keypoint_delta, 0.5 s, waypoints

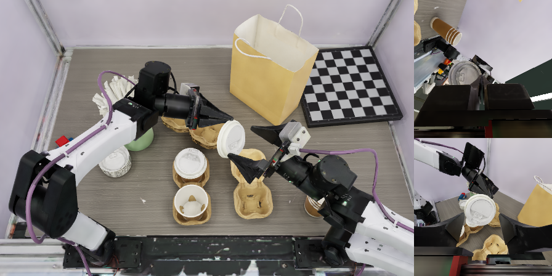R 81 673 368, -79 -14 60, 61 -1 80, 86. L 41 662 427, 97 24 1, 19 -78 60, 2. Camera 951, -1 87 49, 100 1 0

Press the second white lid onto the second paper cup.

R489503507497494491499494501 L500499500499505496500498502
